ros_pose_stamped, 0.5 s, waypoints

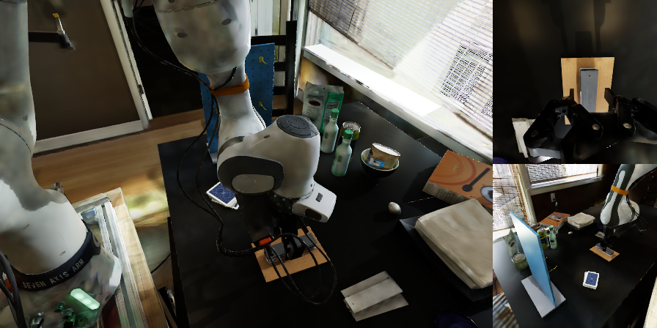R 414 -119 46, -1 0 -100, 22 98 0, 62. Camera 160 -400 626, 37 66 -65, 86 -51 -2
pose: {position: {x: 0.4137, y: -0.1192, z: 0.0459}, orientation: {x: -0.108, y: -0.994, z: 0.000, w: 0.005}}
gripper: {position: 0.0615}

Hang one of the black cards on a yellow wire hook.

pose: {position: {x: 0.4160, y: -0.1198, z: 0.0456}, orientation: {x: -0.109, y: -0.994, z: 0.000, w: 0.003}}
gripper: {position: 0.0590}
